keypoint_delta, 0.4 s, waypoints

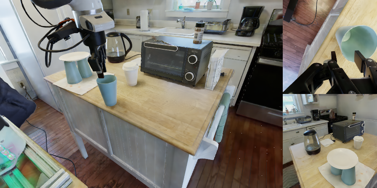R -159 223 517, 0 99 13, 4 -13 99, 37. Camera 405, -2 53 85, 100 3 0

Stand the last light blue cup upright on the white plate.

R494560508501500495502499504
